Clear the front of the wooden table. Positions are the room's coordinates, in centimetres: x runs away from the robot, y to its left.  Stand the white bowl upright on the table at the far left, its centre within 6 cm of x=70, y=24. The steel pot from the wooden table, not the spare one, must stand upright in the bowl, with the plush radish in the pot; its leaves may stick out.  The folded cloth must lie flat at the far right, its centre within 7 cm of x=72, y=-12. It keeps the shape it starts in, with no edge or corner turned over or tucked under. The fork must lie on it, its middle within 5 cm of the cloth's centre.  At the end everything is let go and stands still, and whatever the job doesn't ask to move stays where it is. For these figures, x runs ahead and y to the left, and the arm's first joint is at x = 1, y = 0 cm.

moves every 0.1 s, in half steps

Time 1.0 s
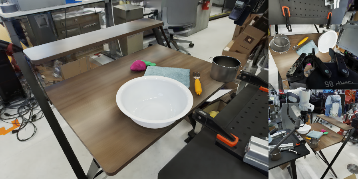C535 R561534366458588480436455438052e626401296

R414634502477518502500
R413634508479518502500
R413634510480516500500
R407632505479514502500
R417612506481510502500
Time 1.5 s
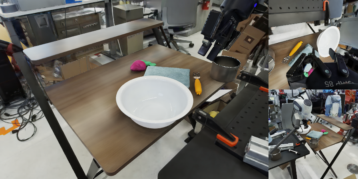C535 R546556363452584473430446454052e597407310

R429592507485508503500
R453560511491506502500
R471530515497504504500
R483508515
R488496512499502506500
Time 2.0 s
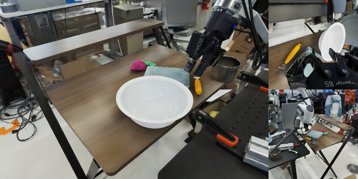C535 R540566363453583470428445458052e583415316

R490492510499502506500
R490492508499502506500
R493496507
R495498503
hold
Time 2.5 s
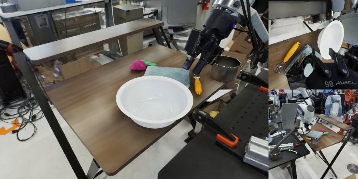C535 R539565364451582471429443459052e584415317

hold
hold
hold
hold
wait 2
R491516494
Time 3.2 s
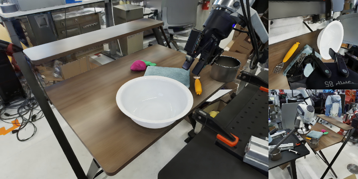C535 R538565364450582470429442459052e583415317

R480532488
R467552479
R460570476
R461574480
R466574485
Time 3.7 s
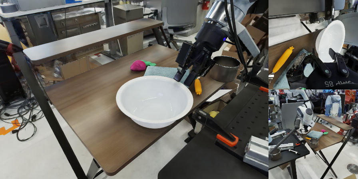C535 R531573359449580469430440460052e577420318

R477560493503498494500
R486546499505498495500
R493528505505500497500
R498514508505500497500
R502506509
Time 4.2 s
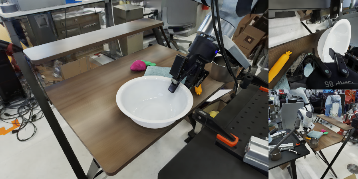C535 R528580357450580469430441460052e572425320

R502502509
R505502507
R505502505
R505502505
hold
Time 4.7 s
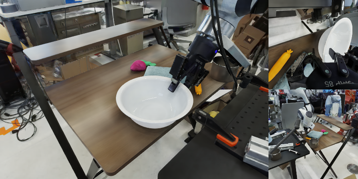C535 R529580358450581470430442459052e572425320

hold
hold
hold
hold
hold
R500498498500500500460
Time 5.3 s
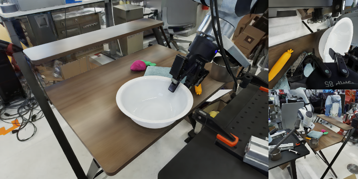C535 R529580358450582470430442459051e572425320

R500498498500500500460
R500498498500500500460
R500498498500500500460
R500498498500500500469
R500498498500500500479
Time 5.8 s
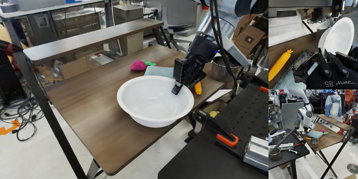C535 R529580358451582470430442458011e572425320

R500498498500500500489
R502500498500500500489
R502500498500500500489
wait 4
R502476498
R502454500
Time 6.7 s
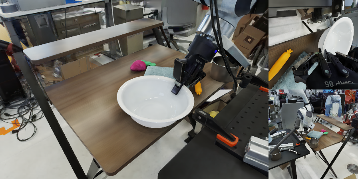C535 R528580358450582470430442458011e572425320

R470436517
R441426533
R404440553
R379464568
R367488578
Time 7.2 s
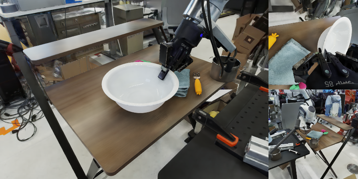C535 R516570365449581472431442457010e573423318

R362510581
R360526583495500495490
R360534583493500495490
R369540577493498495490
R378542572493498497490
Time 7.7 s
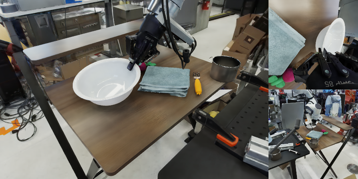C535 R492569379449582473430443457009e565433321

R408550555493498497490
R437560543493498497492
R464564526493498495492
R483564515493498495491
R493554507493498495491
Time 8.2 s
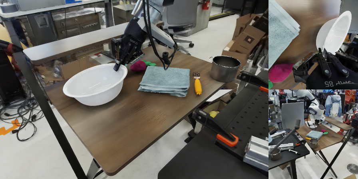C535 R482574385449582474430442457010e559443324

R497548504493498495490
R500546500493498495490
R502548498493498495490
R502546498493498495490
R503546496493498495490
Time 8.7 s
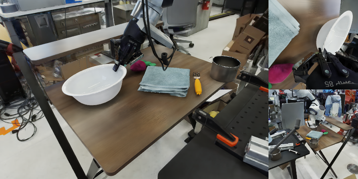C535 R481575386448581473431442457010e559444325

R503546496493498493490
R505544497493498493490
R505544497495498493538
R505544497493500493538
R505544497493500493538
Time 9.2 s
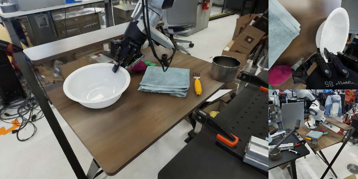C535 R482577385449581472430442458023e559445326

R502536500495500495529
R497520504496500497520
R497506506498500500511
R497494506
R498490502
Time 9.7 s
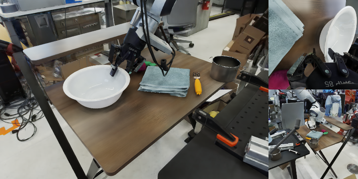C535 R482581386451582471429443458048e558449327

R500490498
R501494494
R503494493
R503494493
R503494493
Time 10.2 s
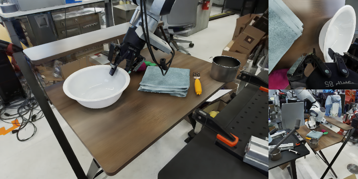C535 R481581386451582471429443459048e558449328

R503496494
R505496495
R505496497
R505496497
R505496497
R505498497
R505498497
hold
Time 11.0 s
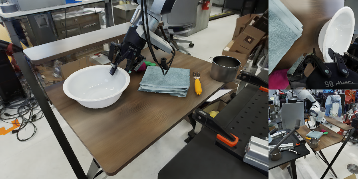C535 R482580385451582471429442459048e558448327

hold
hold
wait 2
R509484506502498498500
R520468514
R546438523505496495500
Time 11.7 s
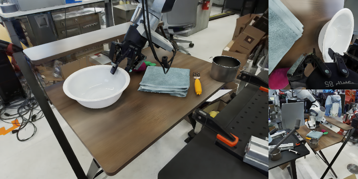C535 R483578386452582471429443457048e559446327

R569416532506496491500
R605420526509496485492
R629434517512496482492
R646458502514494478493
R653476491517492477500
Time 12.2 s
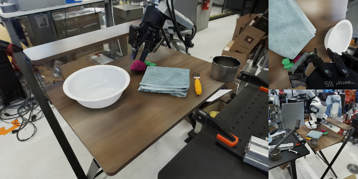C535 R503567391461588474427453451040e566434325

R655488489519492475500
R653490491521490476500
R652488495523490476500
R651486499525490476500
R651482501525490478500
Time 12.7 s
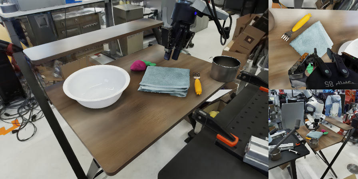C535 R532567389477596481424470442040e572424319

R650480503525490478500
R648478504525490478500
R648478506525490478500
R641478507522490480500
R635478508522490480500
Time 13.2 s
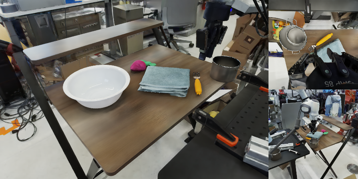C535 R561567388494599491425489435040e579417315

R610478511521490486500
R585478512518492489500
R546478515515496495500
R519478520513498498500
R499480524510498500500
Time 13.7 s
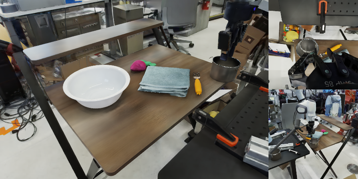C535 R575566386501600495427497431040e583414313

R495480527510500502500
R494482529510500502500
R496482530510500502500
R495484526508500502500
R495490517
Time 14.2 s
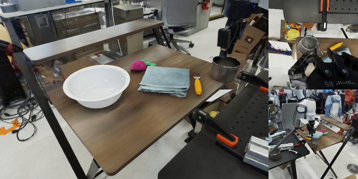C535 R575564389500600499427499431040e583413313

R496494511
R497498506
R499500504
hold
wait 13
R500522500
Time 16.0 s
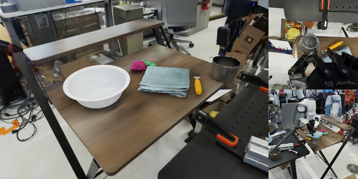C535 R574564390500600500428500431040e583414313

R498540500
R496564499
R498582502
R499586504
R501582506
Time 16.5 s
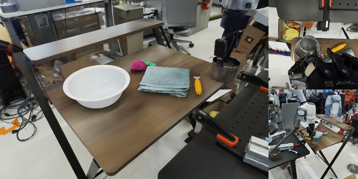C535 R574574388499600499428499431040e578419318

R500566508
R498548510
R496528509
R494514509
R495506507
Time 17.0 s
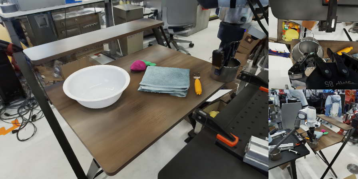C535 R575581389501600498428499431040e574424322

R495502505
R495502503
R496502501
hold
hold
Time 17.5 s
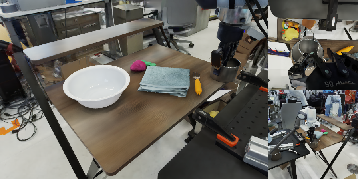C535 R574582390500600500428500431040e574425323

hold
hold
hold
hold
R500498498500500500460
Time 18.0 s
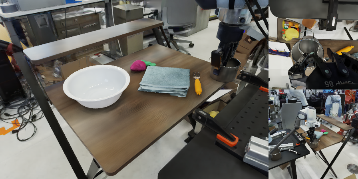C535 R574582390500600500428500431039e574425323

R500498498500500500460
R500498498500500500463
R500498498500500500473
R500498498500500500482
R500498498500500500492
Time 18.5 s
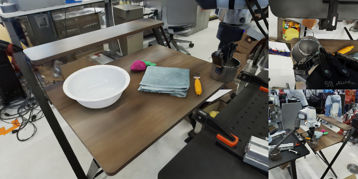C535 R574582390500600500428500431005e575424323

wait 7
R501474496
R501450496498496500496
R495406495498494500496
R487368493498492500496
R443372477498486502496
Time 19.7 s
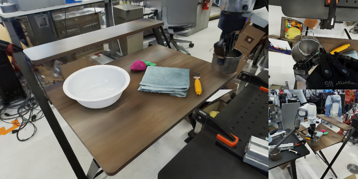C535 R574571392502600501431502427004e577419317

R404390457497482506496
R371432442497478506496
R359462440498474502496
R360484446498474498496
R358494454499472494496
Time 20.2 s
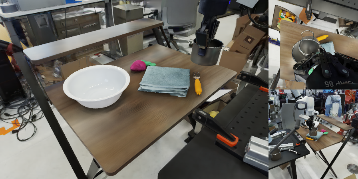C535 R549560381498600500444499417004e582412307

R354496466499472494496
R352496473501472494496
R351500479502472492496
R351504479502472492496
R349506479502472490496
